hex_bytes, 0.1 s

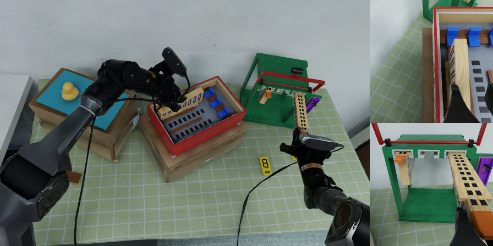R 424 668 376, 12 25 96, 99 1 -13, 18. L 33 577 434, 59 73 34, 50 -1 -86, 31. Camera 849, 8 86 51, 100 -9 0

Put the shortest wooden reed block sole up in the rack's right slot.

8307FD8AF800800800F74800800800800800800B46
